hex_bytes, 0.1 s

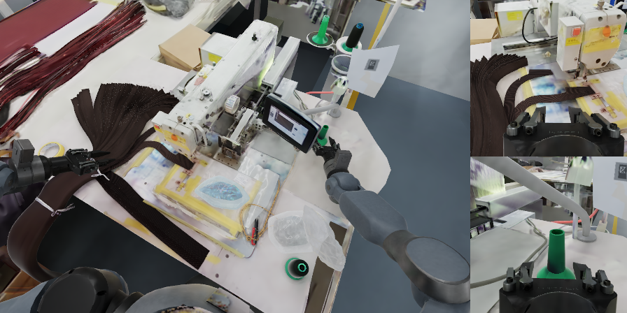R 370 825 570, 6 38 92, 100 1 -7, 60. L -424 684 395, 57 61 55, 70 -1 -72, 35. Camera 862, 0 87 50, 100 0 0

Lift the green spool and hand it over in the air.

7FE80A8317F88068036AD800800800800800800A67
